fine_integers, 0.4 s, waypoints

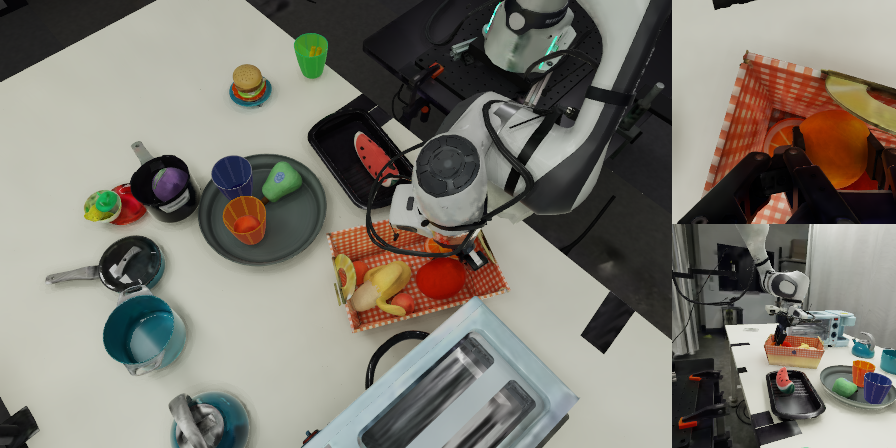R 466 225 72, -30 8 -95, 21 98 2, 43. Camera 849 324 811, -31 -34 -89, -73 68 0
46570,22493,7244,-2917,-28190,-706,4324

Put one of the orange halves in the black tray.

50130,18639,20575,-3887,-28152,-543,249
